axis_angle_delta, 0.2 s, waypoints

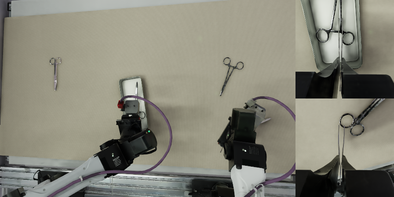R 193 -325 54, 14 -9 -99, -47 -88 1, 7. L 231 -8 48, 53 4 -84, 3 -100 -3, 5. Camera 306 -198 865, 3 18 -98, 0 -98 -18

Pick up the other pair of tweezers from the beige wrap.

right position: 0.6 0.2 0.8; rotation: -0.39 -0.70 -0.60 6.0; gripper: 0.7
left position: 0.0 0.1 -0.3; gripper: 1.7
